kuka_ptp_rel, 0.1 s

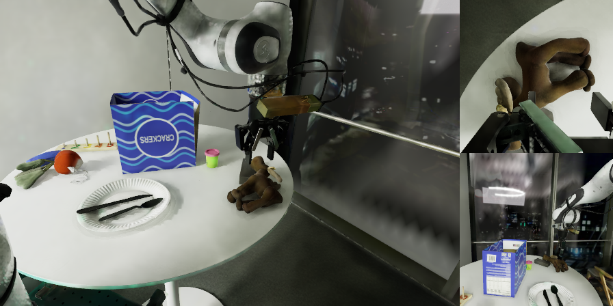R joints -12 4 -10 -121 1 126 -70, 518 -209 137, 1 1 -100, -73 68 0, 62. Camera -57 -361 435, 83 34 -44, 40 -92 4

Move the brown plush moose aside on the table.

PTP_REL {A1 0.00, A2 -0.04, A3 0.05, A4 -0.13, A5 0.06, A6 0.11, A7 0.22}
